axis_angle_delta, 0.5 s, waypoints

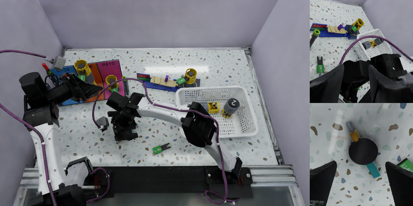R 198 148 59, -15 40 -90, 94 35 0, 85. L 257 229 336, 68 -72 -17, -48 -61 63, 45. Camera -165 19 967, 49 -1 -87, -1 -100 0

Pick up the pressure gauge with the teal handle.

right position: 0.4 0.4 -3.5; rotation: -0.57 -0.15 -0.81 0.5; gripper: 8.6
left gripper: 4.5
